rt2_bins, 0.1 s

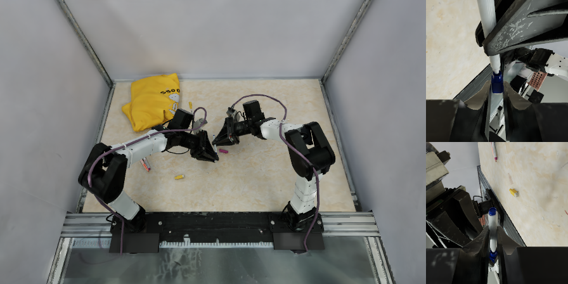R 297 -4 128, -2 93 -37, -2 -37 -93, 8. L 225 0 134, -2 -81 -58, 3 -59 81, 12. Camera -164 -20 961, 48 3 -87, 0 -100 -3

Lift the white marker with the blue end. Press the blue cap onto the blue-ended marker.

0 121 128 128 129 134 132 255 136 129 130 127 121 132 255
